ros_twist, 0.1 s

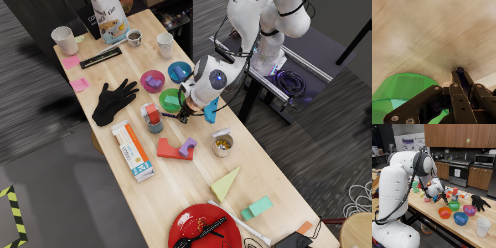R 594 -22 17, 25 -34 -91, 81 59 0, 9. Camera 922 392 962, -30 -34 -89, -74 67 -1

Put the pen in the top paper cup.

twist: {linear: {x: 0.013, y: 0.016, z: 0.072}, angular: {x: 0.00, y: 0.00, z: 0.00}}
gripper: {position: 0.000}
